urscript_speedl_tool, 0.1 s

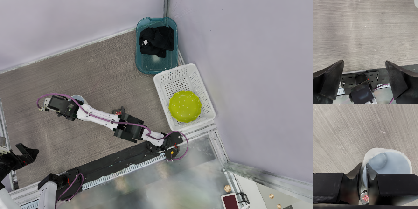R -440 967 171, -54 83 14, 13 -8 99, 7. L -602 886 -46, -5 80 60, 93 -18 32, 87. Camera 1107, 0 98 20, 100 0 0

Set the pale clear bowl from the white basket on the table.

speedl(in_tool([0.083, -0.046, 0.111, 0.23, 0.03, -0.31]), a=5) # right
rq_move(255) # right
speedl(in_tool([0.000, 0.000, 0.000, 0.00, 0.00, 0.00]), a=5) # left
rq_move(0) # left
